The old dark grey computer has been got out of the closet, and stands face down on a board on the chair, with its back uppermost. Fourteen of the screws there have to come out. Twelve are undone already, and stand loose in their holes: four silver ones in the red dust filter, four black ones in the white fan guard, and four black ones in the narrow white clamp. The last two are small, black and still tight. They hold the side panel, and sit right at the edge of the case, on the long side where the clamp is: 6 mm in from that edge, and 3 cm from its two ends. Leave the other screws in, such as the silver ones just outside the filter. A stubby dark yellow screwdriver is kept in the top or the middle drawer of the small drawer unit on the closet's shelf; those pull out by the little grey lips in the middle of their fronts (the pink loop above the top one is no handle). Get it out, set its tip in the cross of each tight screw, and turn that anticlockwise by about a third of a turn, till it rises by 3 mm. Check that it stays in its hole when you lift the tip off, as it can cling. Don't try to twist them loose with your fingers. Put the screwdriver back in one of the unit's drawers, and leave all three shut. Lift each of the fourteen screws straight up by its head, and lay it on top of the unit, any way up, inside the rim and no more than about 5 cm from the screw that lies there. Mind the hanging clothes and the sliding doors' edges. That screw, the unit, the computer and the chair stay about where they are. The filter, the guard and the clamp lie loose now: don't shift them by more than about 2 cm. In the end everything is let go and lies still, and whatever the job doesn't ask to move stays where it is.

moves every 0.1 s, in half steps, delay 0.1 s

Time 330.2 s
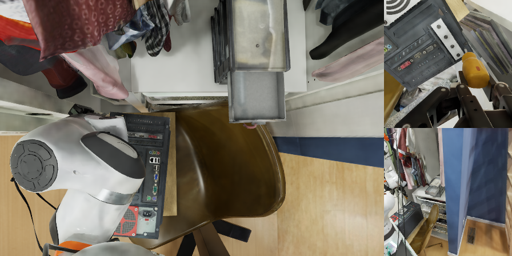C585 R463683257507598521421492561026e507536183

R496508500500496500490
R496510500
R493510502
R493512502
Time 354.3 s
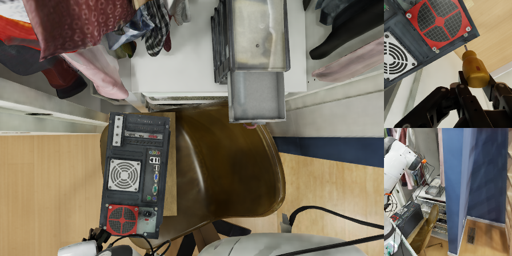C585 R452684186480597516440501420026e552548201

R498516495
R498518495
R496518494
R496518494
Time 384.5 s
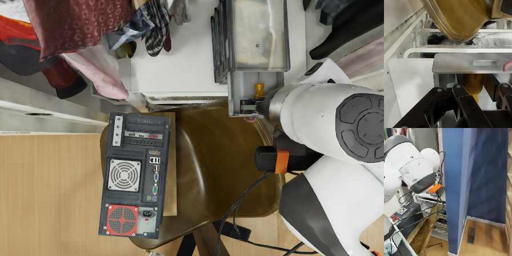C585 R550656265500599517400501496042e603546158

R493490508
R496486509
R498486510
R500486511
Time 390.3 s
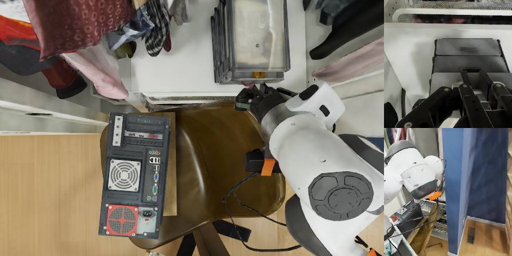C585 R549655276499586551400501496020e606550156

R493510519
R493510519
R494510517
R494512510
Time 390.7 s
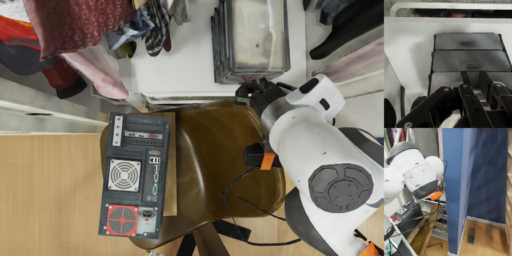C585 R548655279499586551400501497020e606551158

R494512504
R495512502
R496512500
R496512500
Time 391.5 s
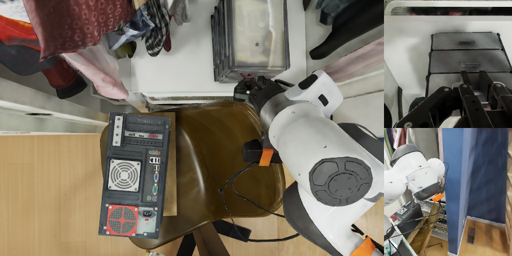C585 R547656280497586551400499497020e607554159

R501502496
R501500496
R501500496
R501498496
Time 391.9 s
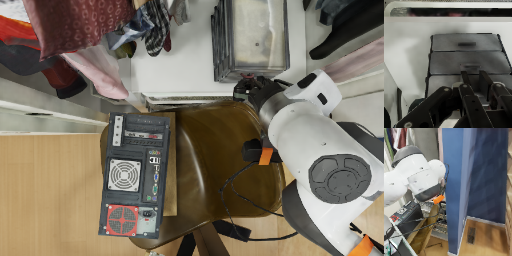C585 R548657280497586550400499497020e608555159

R501498496
R501498496
hold
hold
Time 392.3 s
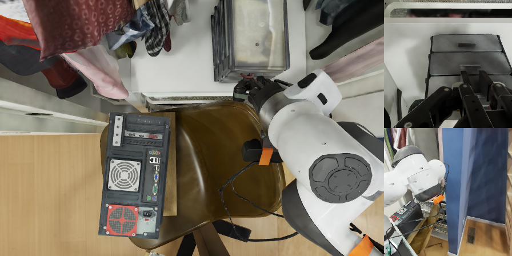C585 R548657280498587550400499497020e608555159

hold
hold
hold
hold
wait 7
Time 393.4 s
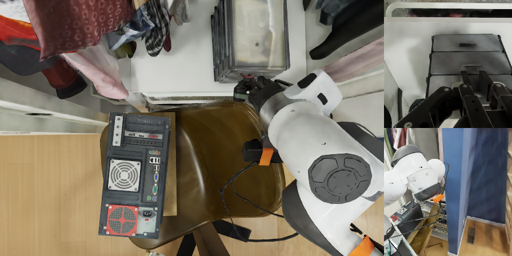C585 R548657280498587550400500496020e608554159

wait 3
R499500470
R498502439
R497502413
R501500430
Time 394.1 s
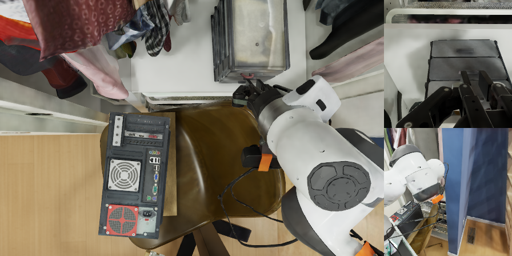C585 R547657274497587548400499497020e608553156

R481506437499500497500
R461510444496502499500
R440516445492502499500
R454508463
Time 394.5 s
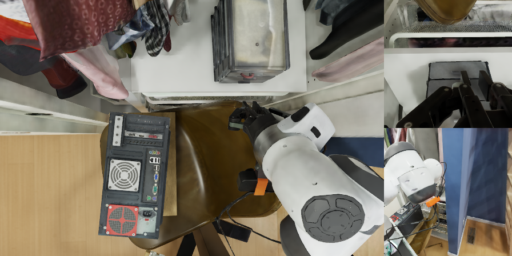C585 R543660262498589545400499497020e608550151

R448512467494502498500
R444516468492504499500
R431520461489504500500
R444514474492504499500
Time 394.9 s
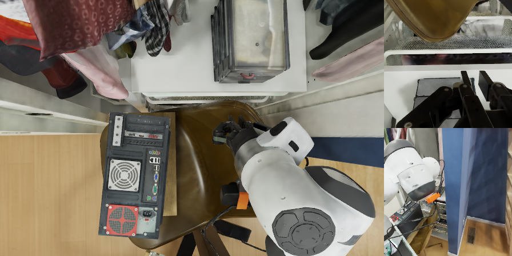C585 R536664255498592540400499499020e606549153

R440514473492504499500
R438514472492504499500
R428518464489504500500
R441512475493502502500
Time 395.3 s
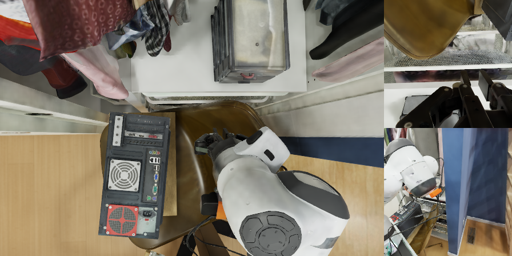C585 R528667248500594534400499500020e604549158

R439514474491502501500
R436518471491504501500
R426522463489504502500
R437518474493502502500
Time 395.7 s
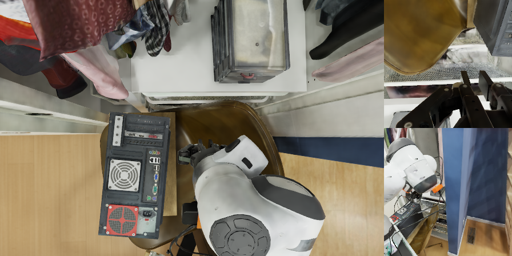C585 R519670241501596528400500502020e602549164

R434522472490502503500
R432526470490504503500
R423530460486504503500
R435524473490502505500
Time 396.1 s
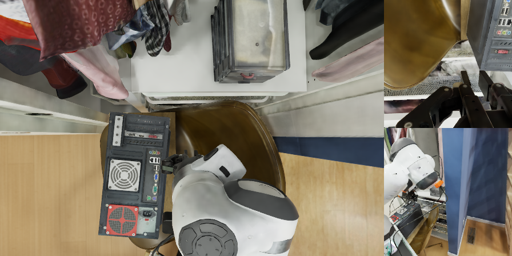C585 R512673235502597522400501504020e599549170

R428526470490502505500
R425528467489504506500
R414532461484504507500
R427526472488502508500
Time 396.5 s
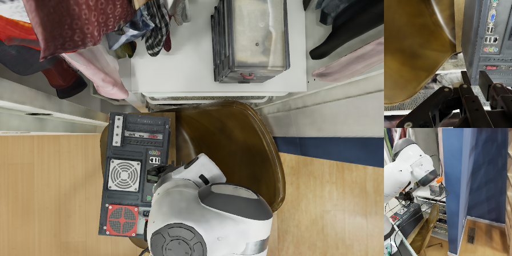C585 R504676228503599517400502505020e595550177

R421528472486502508500
R417532470486504508500
R407536462484504509500
R420530474486504508500
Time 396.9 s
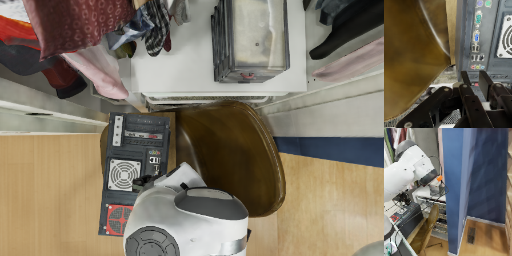C585 R496680221503599511400503507020e591553183

R418536473486504508500
R417544470484504507500
R410554461480504507500
R423546471484502509500
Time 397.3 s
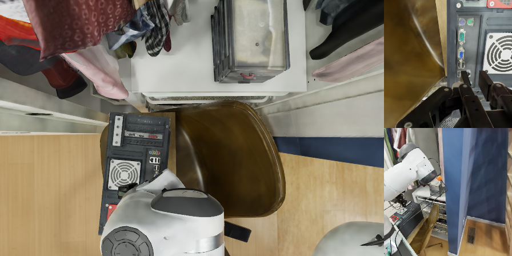C585 R488684215503600505400503509020e586557190

R434564481488502508500
R450576490491502507500
R459586495495500507500
R458582497497498507500
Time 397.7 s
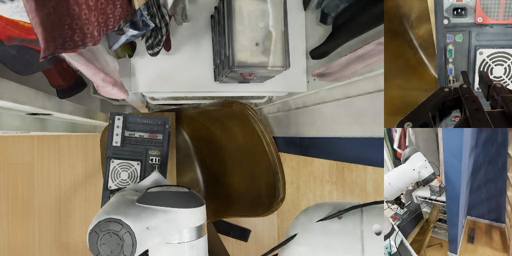C585 R484691213504600501401504510020e582563197

R452572492499498508500
R447560488498498510500
R449548489498498510500
R454540491499498508500
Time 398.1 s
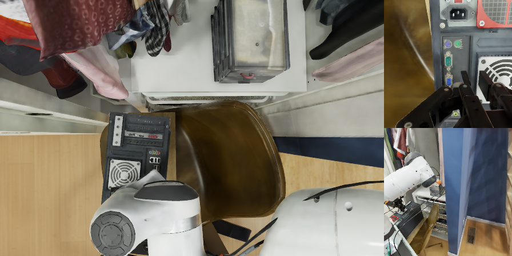C585 R483698212504600500401504510020e580569200

R461538496499498508500
R465536495499498508500
R467536496499498508500
R466534493499496508500
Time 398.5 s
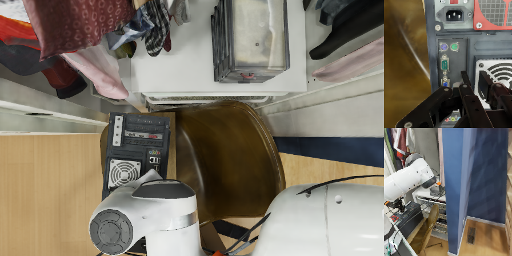C585 R482700212503600500401503511020e580571201

R464534493499496508500
R464532493499496508500
R464532493499496508500
R464532493499496508500
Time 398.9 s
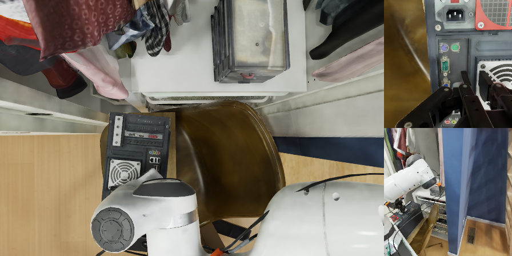C585 R482702212503600500401503511020e580572202

R464532493499496508500
R464530493501496509500
R462530492501496509500
R463528490499496508500
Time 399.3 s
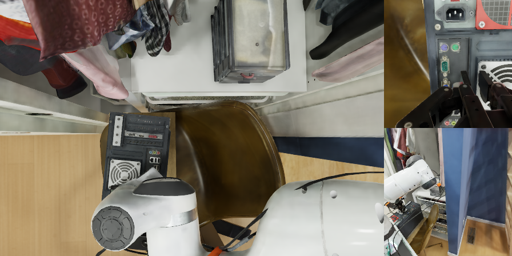C585 R482703212503600500401503511020e579573202

R463528490499498508500
R465526491499498508500
R465526491499496508500
R465526491499496508500
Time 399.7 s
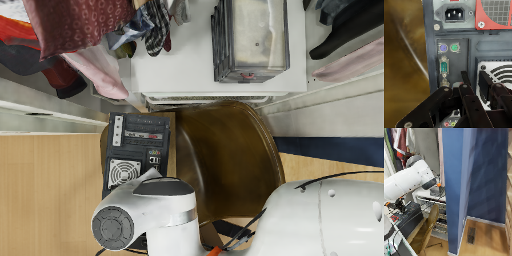C585 R482703212503600500401503511020e579574202

R465524491499496508500
R468522490499498508500
R475516493498498506500
R485512494
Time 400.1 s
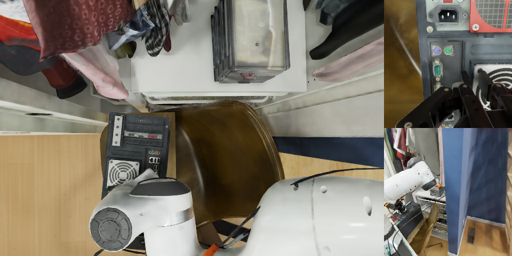C585 R479705211501600501400501509020e578576203

R491512495
R491512495
R491512495
R497498497
R500486500
R496488499
R491490495
R486492492
R482494491
R484494492
R490492494
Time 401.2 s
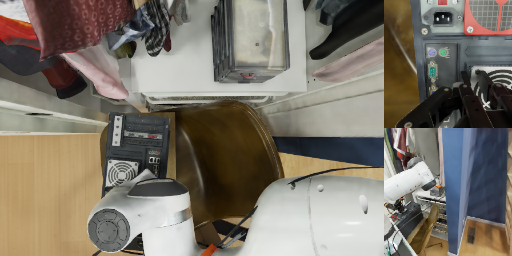C585 R477705211500600500400500509020e578577204

R494492498
R498492499
R500492500
R500492500
R500492500
R500492500
R501494498
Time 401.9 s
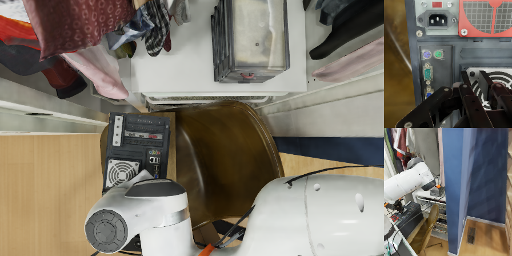C585 R476705211500600500400500509020e577577204

R503496499
R504498500
R506498500
R506498500
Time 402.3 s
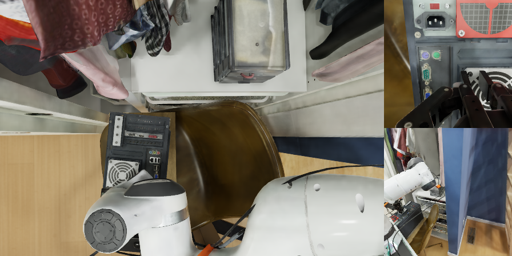C585 R475704210500600499400500509020e577577204

R506498500
R506498502
R504498500
R504498500
R504498500
R504498500
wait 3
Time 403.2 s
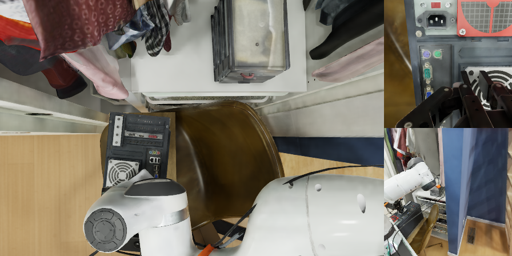C585 R476704211500600499400500509020e577577204

hold
R501502498
hold
R501504498
R501506498
R501508498
R501510498
R499510497
R499512497
R499514497
R499516497
R499516497
R498514499
R498514499
R496514499
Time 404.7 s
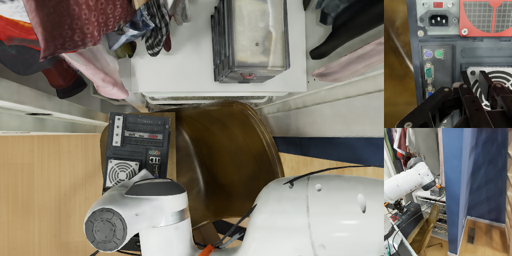C585 R477704211501600499400501509020e577577204

R496514500
R493510502
R490508503
R490506505
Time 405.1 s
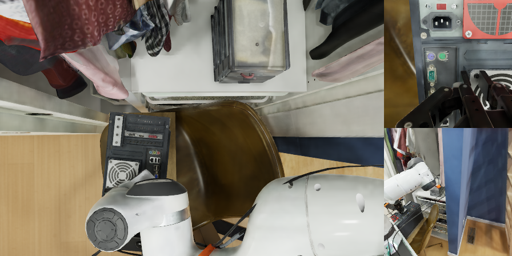C585 R477705210501600499400502508020e577577204

R490504505
R492502503
R493502502
R496500500
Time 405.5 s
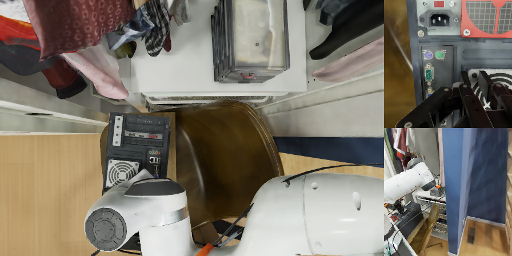C585 R476706211501600500400501508020e577578205

hold
hold
hold
hold
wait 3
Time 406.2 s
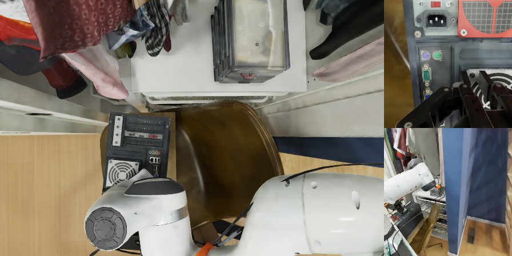C585 R476706211500600499400500509020e577578205

R503502499
R503506499
R503506499
R503506499
R503508499
R503508499
R503508499
R503508499
R503508499
R504508500
R504508500
R504508500
R504508500
R504508500
R504508500500500500480
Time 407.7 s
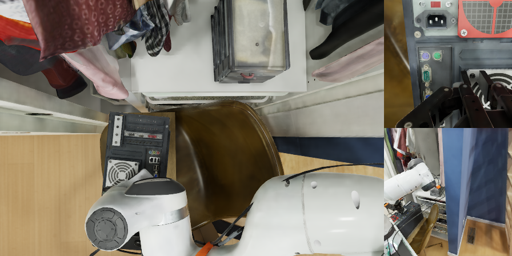C585 R476706211500600500400500509020e577578205

R504508500500500500480
R505508498501500498483
R505508498499500497493
R505508498499500497495
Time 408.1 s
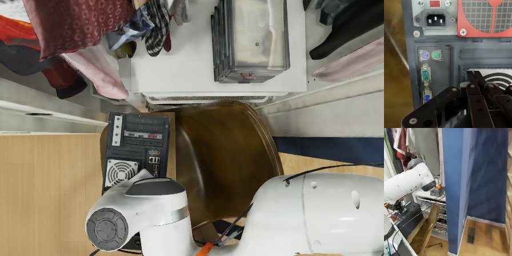C585 R475706211499600500400499509006e577578204

R505508498499500497495
R505508498499500497495
R505508498
R505508498
R505508498
R505508498
R505508498
R505508498
R505508498
R505508498
R505508498
R505508498
R505508498
R505508498
R508506497
R510504497
R511502498
R513500499
R515498499
R515494499
R515492499
R515490499
R515484499
R515480499
R515468499
R513456499
R539432521501500496495
R566412540504500495495
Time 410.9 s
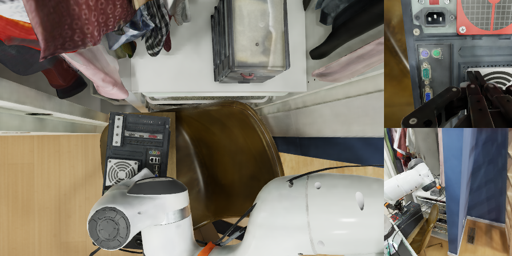C585 R476704212498600500401498511006e580577202

R591392563508500490495
R609382574509500486495
R612376575510498485495
R609376574512498481495
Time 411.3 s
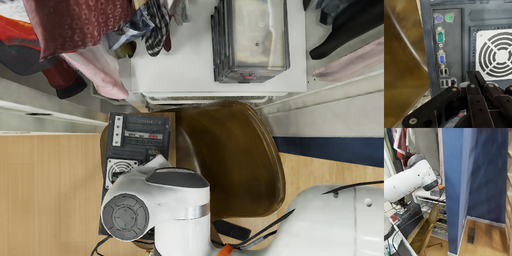C585 R486691225498600505401497514006e587569195

R603378572512498481495
R599382572512498481495
R596384573512498481495
R595386575512498481495
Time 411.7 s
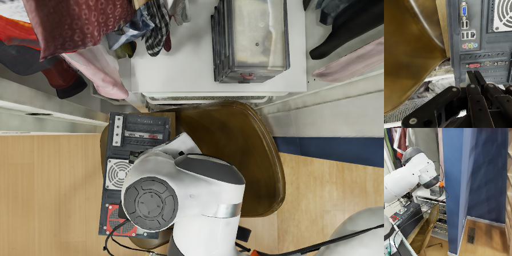C585 R498675240501599512401499515006e593558185

R595388582510498480495
R593390587510500480495
R591392593510500480495
R589392596509500482495
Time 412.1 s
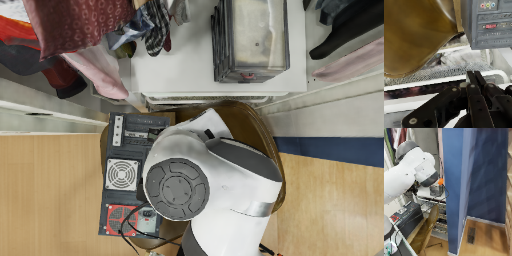C585 R510661254506598520401503517006e596552177

R589396598509502482495
R590398601506502483495
R583412590506502483495
R575424578504502484495
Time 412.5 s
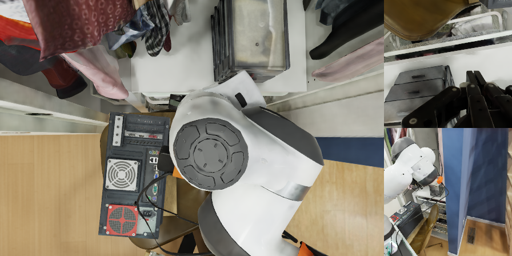C585 R521649271510596527402505519006e596549174

R568434569503502486495
R552448543499500487495
R551454545499500487495
R553458551499500487495
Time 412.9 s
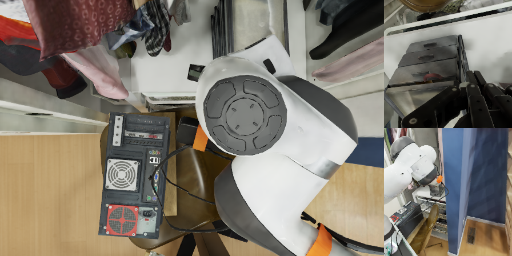C585 R528643281513594531402507520006e596548174

R559458563501502485495
R551468552501502487495
R553478552501502487495
R551486552501500487495
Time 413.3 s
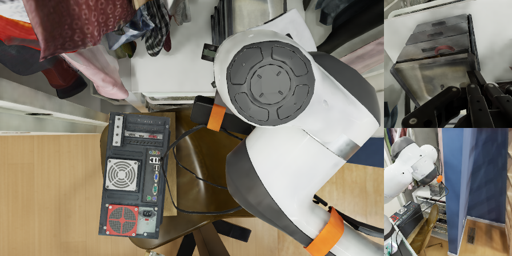C585 R534640289515593533403508522006e595549176

R550490554501500487495
R545492550500500489495
R535492541499498491495
R530496533498498493495
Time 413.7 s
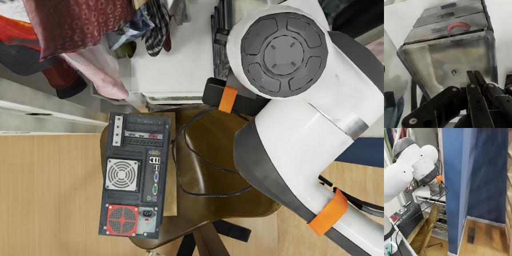C585 R540640296518592534403511523006e594550178

R524498526498498493495
R519502522498496495495
R516502519
R516502519
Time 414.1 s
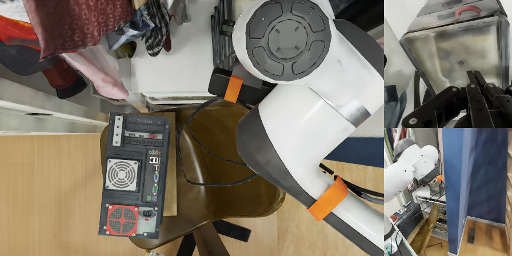C585 R543641300520592534404512524006e593551180

R517502517
R515502517
R512500513
R507498509
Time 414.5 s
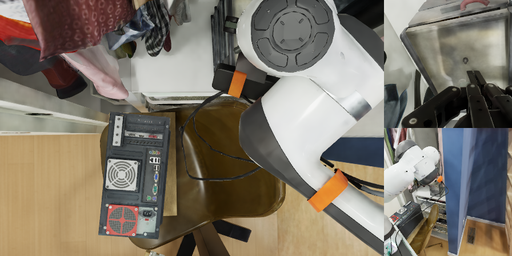C585 R545642301520592534404513523006e593552181

R506496507
R505496504
R505494504
R506494502
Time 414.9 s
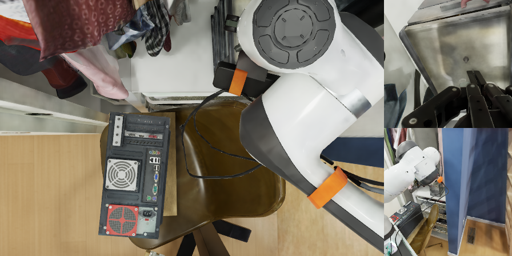C585 R545642302520592534403513523006e593552181

R506496502
R504496500
R501498498
hold
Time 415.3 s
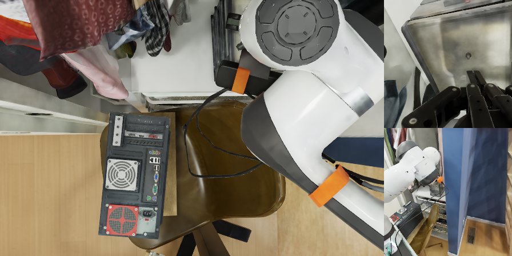C585 R545642303520592534403513521006e593552181

R500500496
R500500494
R502500494
R502500494
R502500494
